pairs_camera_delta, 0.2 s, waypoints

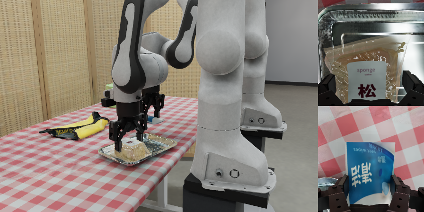R -32 48 1156, 2 97 24, 72 -18 67, 52. L -97 131 947, 1 97 25, 66 -19 72, 85. Camera 385, -1 -97 -24

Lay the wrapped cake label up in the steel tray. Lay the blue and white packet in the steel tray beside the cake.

R: position x=-5 y=+10 z=-48 rotation rx=-0.1 ry=-0.5 rz=+0.4 grip=-40 | L: position x=-9 y=-33 z=-25 rotation rx=-0.5 ry=+0.5 rz=+0.1
